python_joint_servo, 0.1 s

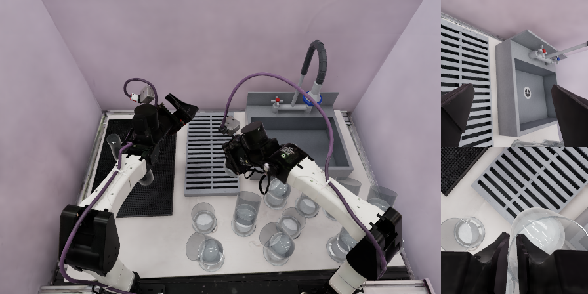R joints 39 99 93 -36 -6 -1, 347 8 228, 50 56 -66, 71 -71 -7, 7. L joints -11 96 75 8 10 -49, 503 152 279, 91 -35 -22, -7 -65 75, 85. Camera -85 46 934, 57 -1 -82, 0 -100 1
right.servo_j([0.688, 1.725, 1.623, -0.628, -0.110, -0.013])
right.gripper.move(0.007)
left.servo_j([-0.194, 1.675, 1.314, 0.138, 0.170, -0.849])
left.gripper.move(0.085)

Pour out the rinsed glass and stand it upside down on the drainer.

right.servo_j([0.617, 1.619, 1.530, -0.479, -0.015, -0.160])
right.gripper.move(0.000)
left.servo_j([-0.229, 1.776, 1.416, 0.116, 0.224, -1.009])
